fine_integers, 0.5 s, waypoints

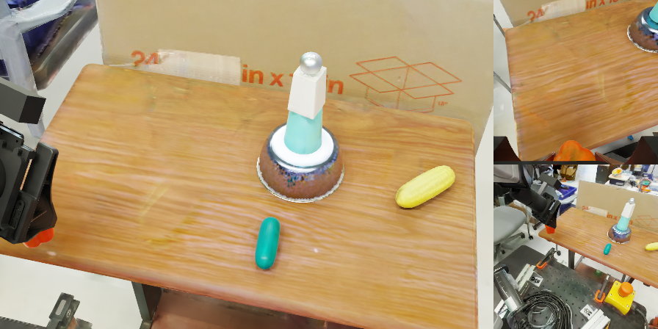R 396 188 87, 67 -17 -72, -26 -97 0, 44. Camera 80 -147 639, 62 17 -77, 27 -96 0
39640,18783,8715,28057,-3667,11348,4408

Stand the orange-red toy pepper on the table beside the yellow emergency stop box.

42612,-519,9667,28305,-3209,10998,3884
